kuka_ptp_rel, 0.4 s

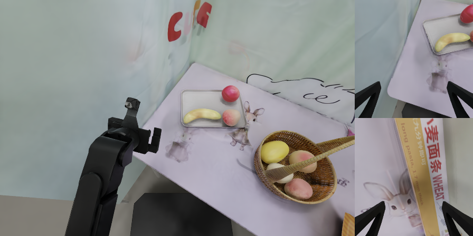R joints 14 63 9 -56 -79 -20 50, 273 -718 72, -6 -23 -97, -74 -65 20, 84. L joints -14 -4 -10 125 2 -4 -65, 433 133 210, 69 -18 -71, -25 -97 0, 99. Torso joints 13. Base. Camera 218 24 648, 50 0 -87, 0 -100 0

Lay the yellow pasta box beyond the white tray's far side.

R: PTP_REL {A1 0.00, A2 -0.16, A3 -0.02, A4 0.57, A5 0.16, A6 0.00, A7 0.00}
R: GRIP(85.4)
